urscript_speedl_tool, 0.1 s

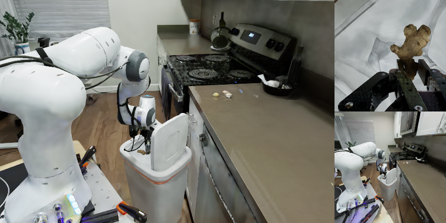R -116 793 993, -4 100 -4, -17 4 99, 26. Camera 445, 0 47 88, 100 0 0

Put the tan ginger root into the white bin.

speedl(in_tool([-0.004, 0.006, 0.131, -0.03, -0.01, 0.02]), a=5)
rq_move(254)
